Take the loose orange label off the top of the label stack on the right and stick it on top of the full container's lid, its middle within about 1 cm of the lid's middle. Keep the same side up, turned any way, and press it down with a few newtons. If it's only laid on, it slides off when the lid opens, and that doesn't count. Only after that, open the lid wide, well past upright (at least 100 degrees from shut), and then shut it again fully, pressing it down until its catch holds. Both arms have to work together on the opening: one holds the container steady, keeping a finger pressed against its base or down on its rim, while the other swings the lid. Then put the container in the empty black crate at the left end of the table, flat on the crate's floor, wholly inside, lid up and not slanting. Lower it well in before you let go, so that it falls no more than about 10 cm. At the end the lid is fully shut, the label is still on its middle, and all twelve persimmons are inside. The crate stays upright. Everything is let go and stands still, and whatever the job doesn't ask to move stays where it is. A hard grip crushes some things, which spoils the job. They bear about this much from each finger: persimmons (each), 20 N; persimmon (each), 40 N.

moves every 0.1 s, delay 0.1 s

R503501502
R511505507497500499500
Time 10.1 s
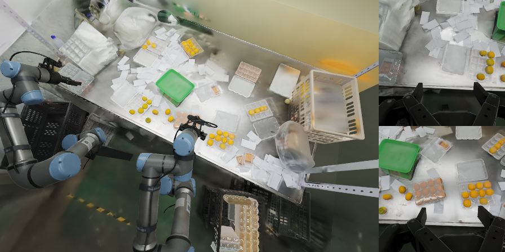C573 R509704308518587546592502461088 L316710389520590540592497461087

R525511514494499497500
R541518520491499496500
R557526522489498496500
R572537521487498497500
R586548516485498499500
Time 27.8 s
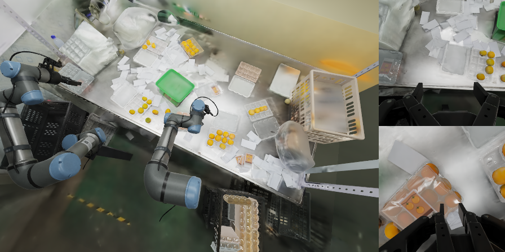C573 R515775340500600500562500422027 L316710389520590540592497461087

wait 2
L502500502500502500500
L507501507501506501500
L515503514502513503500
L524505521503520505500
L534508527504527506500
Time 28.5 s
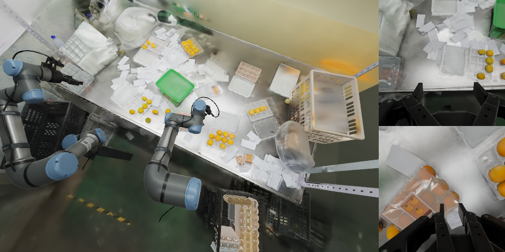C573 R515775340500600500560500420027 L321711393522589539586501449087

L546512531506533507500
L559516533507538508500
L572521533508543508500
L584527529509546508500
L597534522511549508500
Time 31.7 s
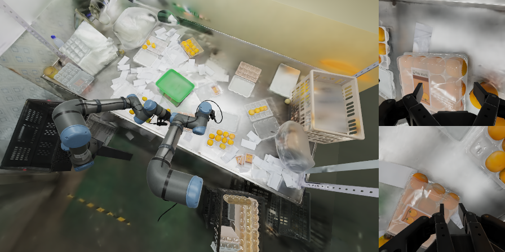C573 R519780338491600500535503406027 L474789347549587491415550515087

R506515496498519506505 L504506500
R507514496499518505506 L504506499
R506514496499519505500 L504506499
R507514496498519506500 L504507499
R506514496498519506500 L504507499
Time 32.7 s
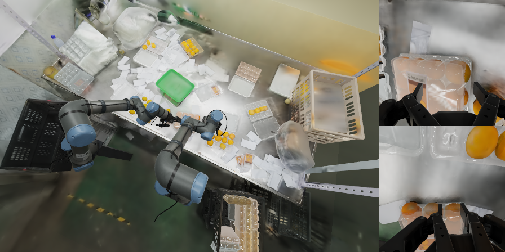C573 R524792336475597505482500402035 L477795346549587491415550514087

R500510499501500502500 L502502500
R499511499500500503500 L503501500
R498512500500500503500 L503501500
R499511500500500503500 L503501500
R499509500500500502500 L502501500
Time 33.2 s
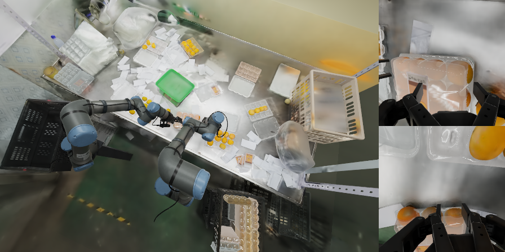C573 R524796335471595506482500402038 L478796346549587491415550514087

R499511499500500503500 L502501500
R499508499 L502500500
R499508500500499502505 L502501500
R499507500500500502505 L502500500
R499508500500500502505 L501501499
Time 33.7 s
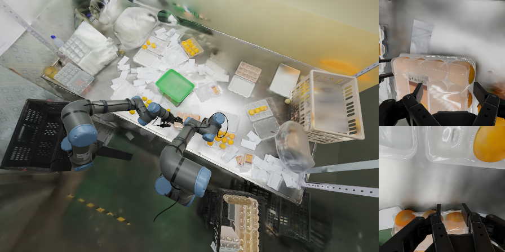C573 R524799335468594506482500402040 L478796346549586491415550514087

R500507500500500502500 L501500499
R499507499 L501501500
R499506499500500502500 L501501500
R499504500
R498505500
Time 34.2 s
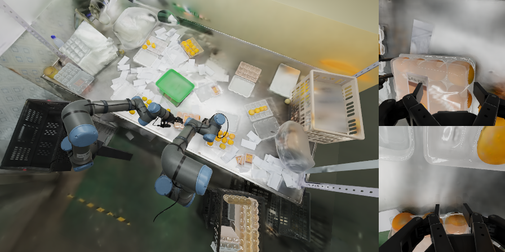C573 R524802336465594506482500402043 L479797346549587491415550514087

R498505500
R498505500500500501500
R498504500
R498504499
R498504499500500501500
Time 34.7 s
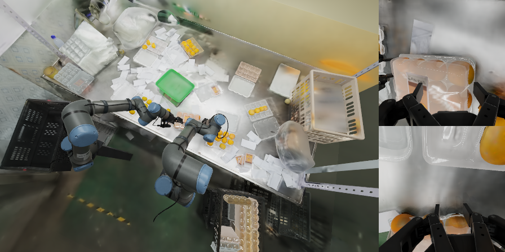C573 R523803336465593507482500402043 L479797346549587491415550514087

R498504499
R498503500
R497503500
R497503500
R496503500
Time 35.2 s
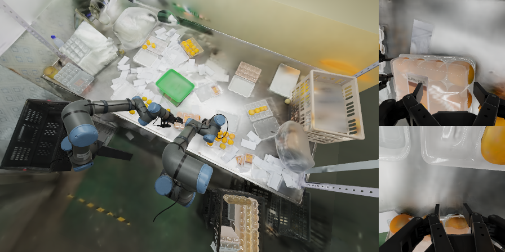C573 R523804336464593507482501402043 L479797346549587491415550514087

R496503500
R495503500
R496502500
R496502500
R497501500
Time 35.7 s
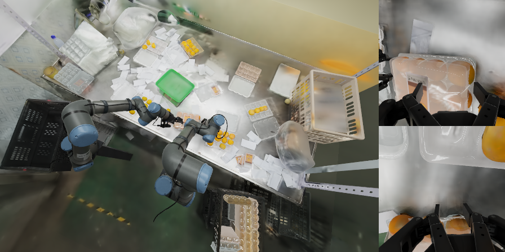C573 R522804336464593507482501402043 L479797346549587491415550514087

R497501500
R498501500
R498501500
R498501500
R498501500
R498501500
R498501500
R498501500
R498501500
R499501500500498501500 L502499497500498500500
R501501500500496501500 L503499495500497500500
R503501501500495501500 L504499493500495500500
R503501501500494501500 L504499492500495500500
R504501501499494501500 L505499491500494500500
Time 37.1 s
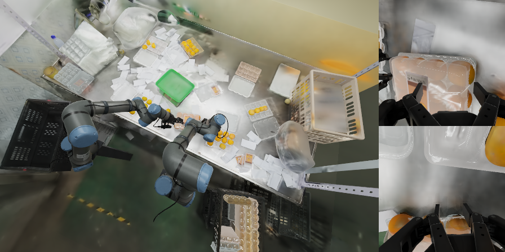C573 R523804336464593505487501401043 L480797344549587494414550509087

R504501500499494500500 L505500490500495500500
R502501500499496500500 L504500493500496500500
R502501500500496500500 L504499494500496500500
R502501501500496501500 L504499494500496500500
R503502501500495501500 L504499493500496499500
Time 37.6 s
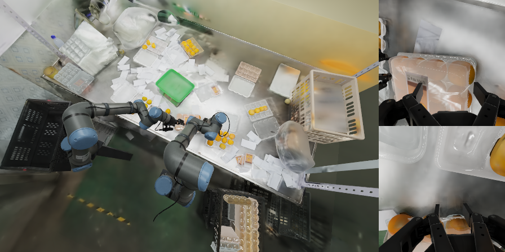C573 R525804336464593502495500400043 L481797341549587498413549503087

R501502501500497501500 L503499495
R501501501500497501500 L503499496500497500500
R501501501500497501500 L503500496
R501501501500497500500 L503500495500497500500
R501502500499497500500 L503500496500497499500
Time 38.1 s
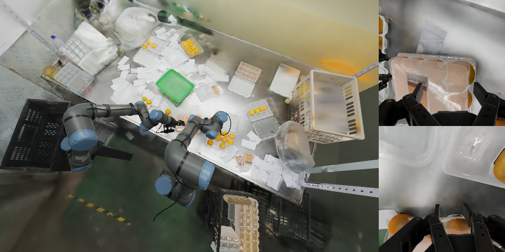C573 R527804336463593501499501400043 L483797339549587500413549499087

R501501500 L503499496500497500500
L501500498
R499501501500498501500 L501500498
L502500498500499499500
R500501501 L502500497
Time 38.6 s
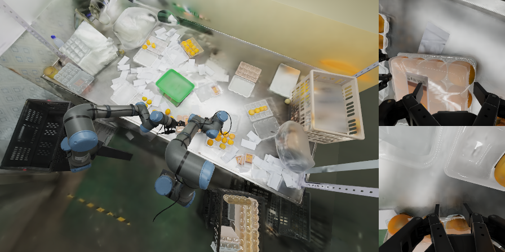C573 R527804337463593499502500400043 L483797338549587501413549497087

R500501500500498500500 L502499497500498500500
L502500497
R500502500 L502500497500498500500
R499501501500498501500 L502500498
R500501501 L502499497500498500500
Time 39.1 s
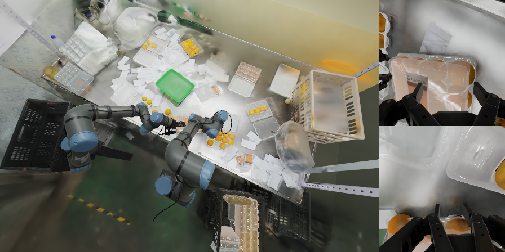C573 R528804337464593499505501400043 L484797337550587503413550494087

L501500497
R500502500499498501500 L502500498500498500500
L502500498
R500501500 L502500498500498499500
hold
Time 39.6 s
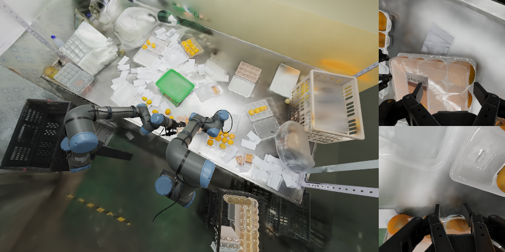C573 R529804337463593497508500400043 L485797336549587504414550492087

hold
R498502500
R498502500
R498501500
R498501500
R498501500
R498501500
R498501500 L500496499
R498501500 L500493500
R498501500 L500490500
L501487501
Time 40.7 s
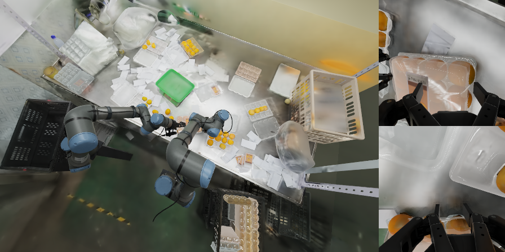C573 R529804337463593497508500400043 L485796336549587504414550491087

L501486502
L501486502
L501490502
L501493502
L501496501
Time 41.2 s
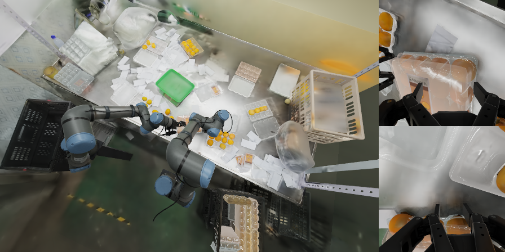C573 R529804337463593497508500400043 L485792336549587504414550491087

L501496501
L501496501
L501496501
L501496501
L501496501
R500500499500499502500 L499498501
R502499498500499504500 L497500501
R502498497500499504500 L497501502
R502497497499500504500 L497499502500500495500
R500497496499500503500 L497498501501500491500
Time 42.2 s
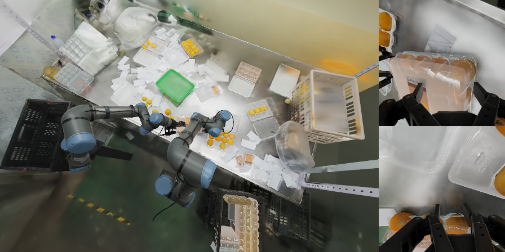C573 R529803336460591497509500400043 L484793336550586504414550491087

R501496497500500504500 L496498501501500489500
R499497496500500503500 L497496501501500489500
R500497497500500503500 L497496502501500489500
R499498497499500503500 L497498501501500490500
R500497498 L497500501501500491500
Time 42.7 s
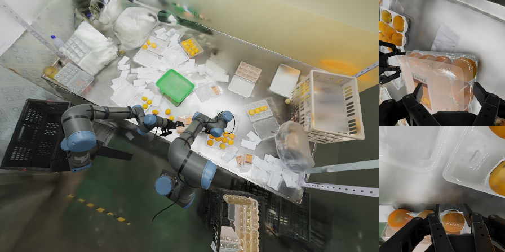C573 R529801335455589496509500400043 L483792337565575506425566493087

R499499498 L498500501500500491500
R498500499 L498499501500500491500
R497500499 L498499501501500491500
R497500500 L498499500501499492500
R497500500 L498501501501499494500
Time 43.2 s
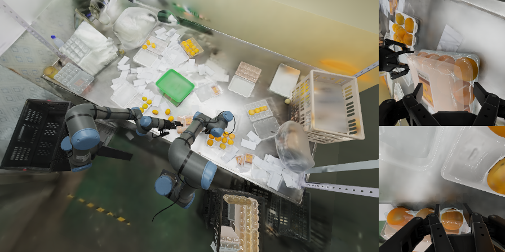C573 R529801334454588496509500400043 L483791337575566507434575494087

R498500500 L500501501500500497500
R498501500 L501501501500500498500
R498502500 L502500501
R498502500 L502500501
R499502500 L502500501
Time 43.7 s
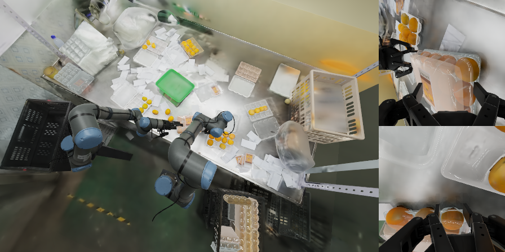C573 R528802334454589496509500400043 L483791337578562507438578494087

L502500500
L502500500
R499502499
R499502499
hold
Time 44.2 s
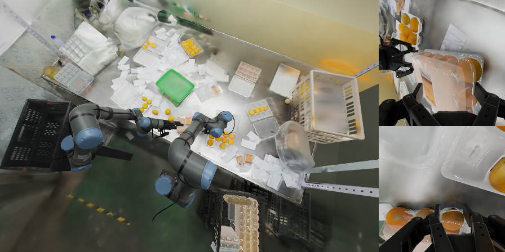C573 R528802334454589496509500400043 L484791337578562507438578494087

hold
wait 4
L503495502
L505489503499500499500
L505483508493495499500
L503480512488490498500
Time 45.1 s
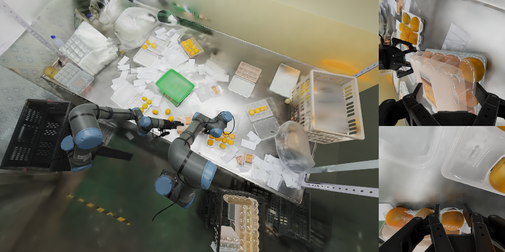C573 R528802334454589496509500400043 L485789338578562507438578491087

L500480515484487498494
L498481515484487498494
L496483516483487498491
L496485517484487498500
L495486517484487498494
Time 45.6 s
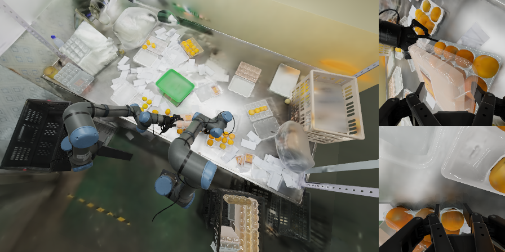C573 R528802334454589496509500400043 L484782344578562507445574461080

L495486517484487498500
L496487516484488498493
L496489516486489498495
L497491512489491499500
L496492512490491499500
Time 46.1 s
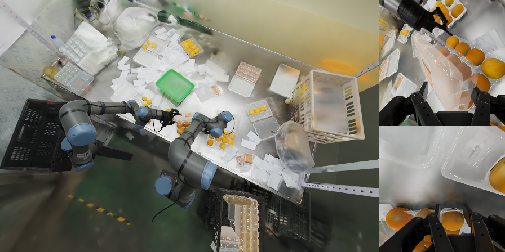C573 R528802334454589496509500400043 L482778352578562507458561433071

L496492513489491499500
L496492513490492498500
L496493513489491498493
L496493513488490498493
L496494512489491499493
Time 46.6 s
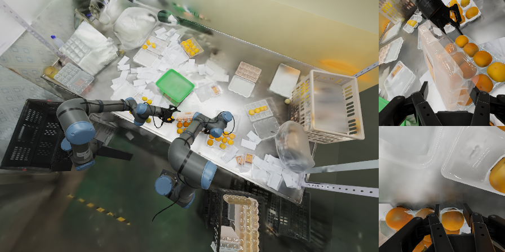C573 R528802334454589496509500400043 L480776356578562507468550420068

L496494512489492499495
L496494514489491499500
L496494513489491499500
L496495513490491499500
L496496514489491498500
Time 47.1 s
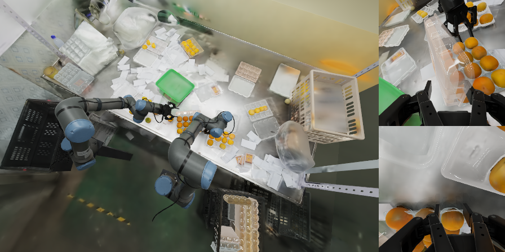C573 R528802334454589496509500400043 L478775362578562507482534408060

L496496514490492498500
L497497512490493498494
L497499511491493499494
L497499512491492499494
L497500510493494500500
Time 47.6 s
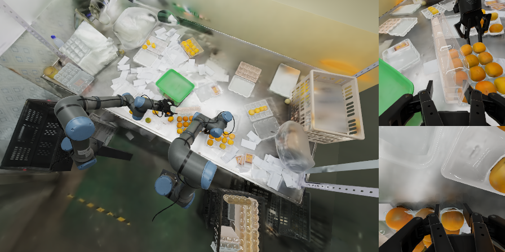C573 R528802334454589496509500400043 L476774368579561507495519402054

L497501510493495500500
L498501509494496499500
L498501509494495499500
L499501508495496499500
L499500507495496500500
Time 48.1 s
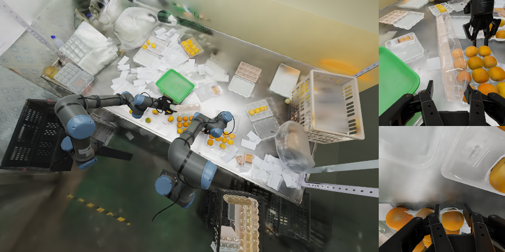C573 R528802334454589496509500400043 L475774371579561507502510400054

L499501506496497500500
L499500504497498500500
L499500505498498499500
L499500505498498499500
L499501505498498499500
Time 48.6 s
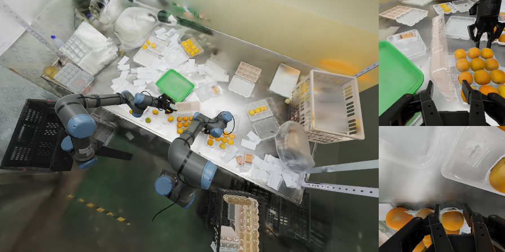C573 R528802334454589496509500400043 L475774373579561507506504400054

L499501504497498500500
L499501504498498500500
L499500504498498500500
L499500504
L499501503498499500500
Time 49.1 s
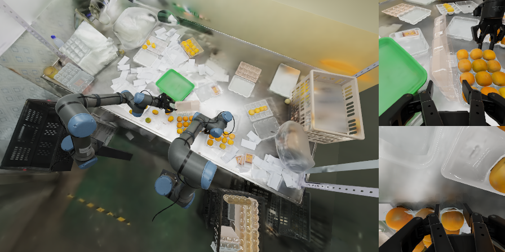C573 R528802334454589496509500400043 L475775375579561508509501400054

L499501503498499500500
L499501503498498500500
L500500503498498500500
L500500504
L500500503498499499500
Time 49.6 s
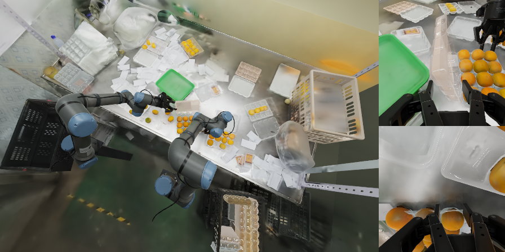C573 R528802334454589496509500400043 L474775376578562507511498401054

L499501504
L499501503498498499500
L499501502
hold
hold
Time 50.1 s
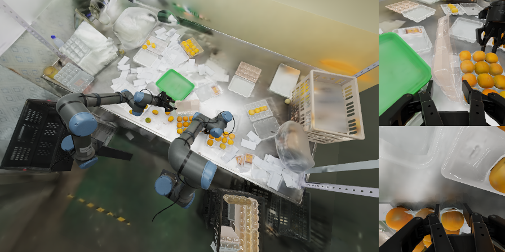C573 R528802334454589496509500400043 L474775377579561508513495401054

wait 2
L501499495504504501500
L503498490509507501500
L504497485512509501500
L504495485512509501500
L504495485512509501500
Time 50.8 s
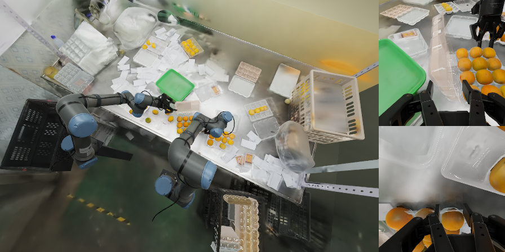C573 R528802334454589496509500400043 L475775374578562507505506400054

L504495485512510501500
L504497484512509500500
L504497485511509501500
L505499484512509501505
L505499485512509501505
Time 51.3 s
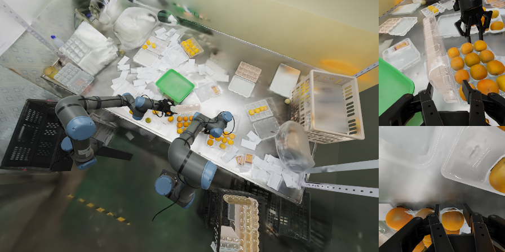C573 R528802334454589496509500400043 L477775367578562507490524403054

L505499485513510500508
L505501485512510501500
L505502485513511501506
L506504485513510501500
L505504486514511501507
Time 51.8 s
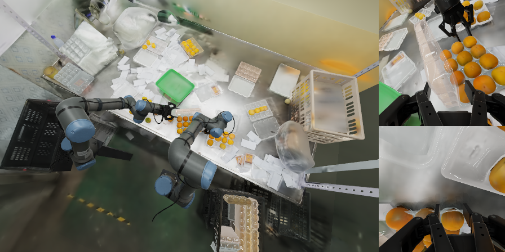C573 R528802334454589496509500400043 L479775360579561507475542413063

L505504486514511502500
R500499500 L505504486514511502507
R500498500 L506506486514510501500
R503498500 L506506486514511501506
R506498500 L505506486514511501500
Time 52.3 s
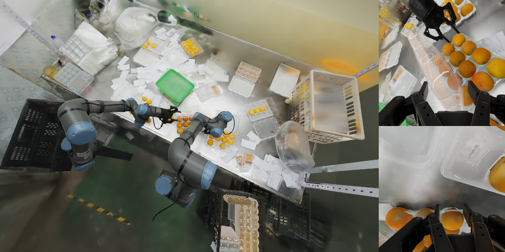C573 R528802334454588496509500400043 L482778354579561508459561432072

R509499502 L505506486513511501506
R509501502 L505506487513511501500
R506502507500500498500 L505507487513511501506
R503503509500500497500 L504507487514511501500
R500503513501500496500 L504508487514510501506
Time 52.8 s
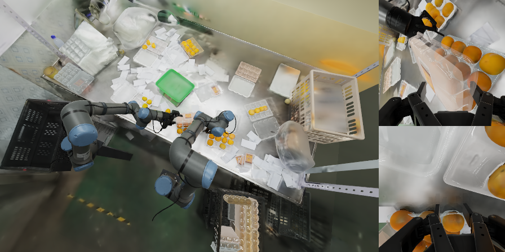C573 R531802336455589496509500400043 L484780348579562507448571452079

R500503513501500496500 L503509487514510502500
R499502513500500496500 L503509487513510501506
R499503512500500496500 L502509487513511501500
R499503513500500496500 L501510488512510501500
R500503513500500496500 L501510488511509501500
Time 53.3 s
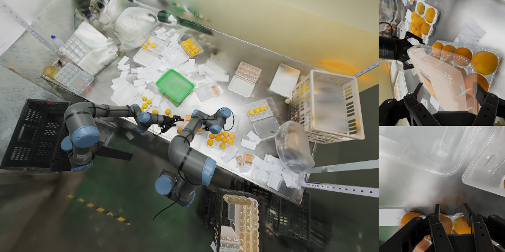C573 R530803342460592497509500400043 L485784342578562507441578478086

R499503512500500496500 L499511489509507501500
R500502513501500496500 L498512490508506501500
R497502509501500497500 L495513493505503501500
R496502506 L493512496502502502500
R496501502 L495508498
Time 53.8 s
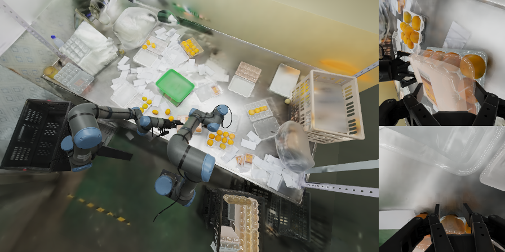C573 R529804347465594498509501400043 L484790338578562507438578493086

L496507502499500506500
L496505505499500510500
L496504506499500511500
L498503505500500510500
L500504506500500509500
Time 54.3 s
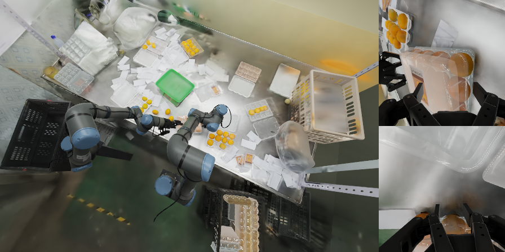C573 R529804347465594497509500400043 L481794340569573506428569492086

L501503505500500509500
L501502505499500508500
L501501504500500507500
L501501504500500506500
L501501503500500506500
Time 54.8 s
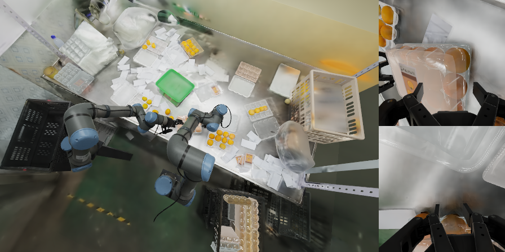C573 R529804347466594497509500400043 L481797342559581505420559492086

L501501503499500506500
L501501503500500505500
L501501503500500504500
hold
L501502501500500502500
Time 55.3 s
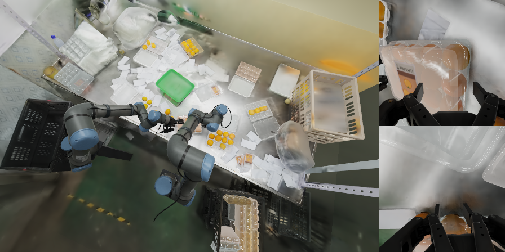C573 R529804347466594498509501400043 L481798343552585505415552491086

L500502500
L500503500500500502500
L500502500
L500503501
L501502501500500501500
